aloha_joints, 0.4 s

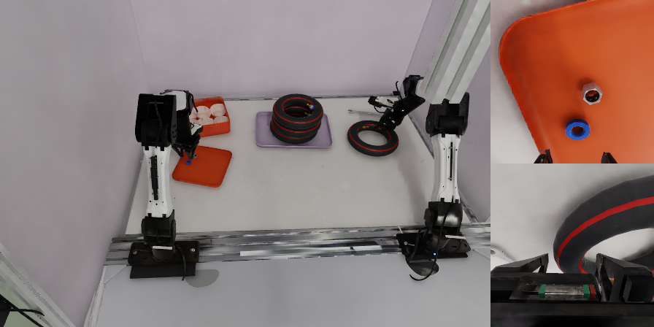R joints -9 141 121 -57 -27 -60, 531 -407 39, 26 41 -88, -82 57 2, 64. L joints -6 119 90 -61 0 21, 385 360 41, -2 1 -100, -46 -89 0, 32. Camera -560 187 939, 71 -3 -71, -4 -100 0
[-0.098, 2.078, 1.565, -1.071, 0.005, 0.373, 0.35, -0.158, 2.460, 2.118, -1.002, -0.469, -1.054, 0.71]

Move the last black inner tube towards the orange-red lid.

[-0.098, 2.078, 1.565, -1.071, 0.005, 0.373, 0.36, -0.155, 2.461, 2.077, -0.946, -0.467, -1.032, 0.71]
